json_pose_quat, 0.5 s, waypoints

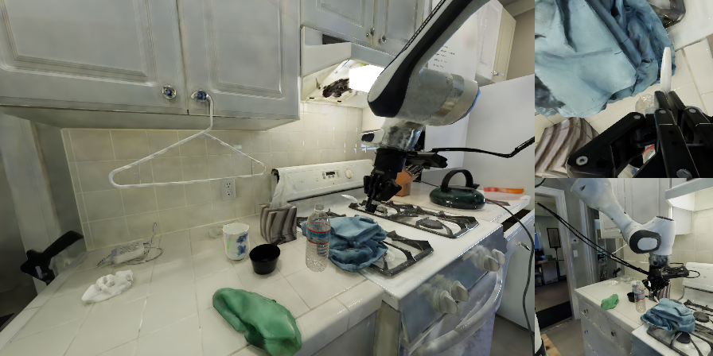R 495 -152 176, 17 22 -96, -84 55 -2, 8. Camera 253 339 350, 84 -52 -16, -53 -85 -4
{"arm": {"position": [0.495, -0.152, 0.176], "rotation": [0.127, -0.472, 0.870, 0.058], "gripper": 0.008}}

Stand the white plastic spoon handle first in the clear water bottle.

{"arm": {"position": [0.511, -0.117, 0.242], "rotation": [0.380, -0.428, 0.785, 0.238], "gripper": 0.000}}
